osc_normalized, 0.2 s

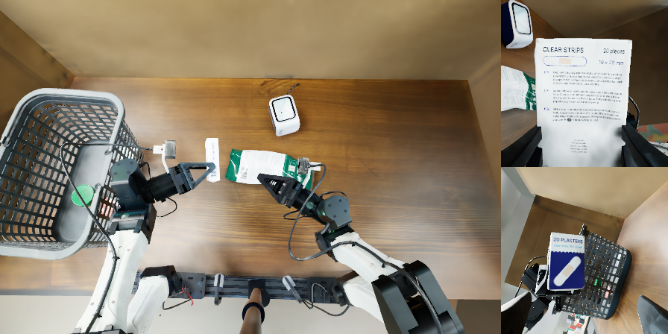R 272 -15 231, 49 87 8, 31 -9 -95, 98. L 284 127 265, 48 -87 -13, -28 -29 92, 58. Camera 55 7 898, 35 2 -94, 3 -100 -1

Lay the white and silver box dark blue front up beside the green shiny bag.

[0.002, 0.032, 0.007, 0.044, 0.027, 0.035, -0.91, -0.020, -0.052, -0.030, -0.040, 0.015, -0.018, -0.02]
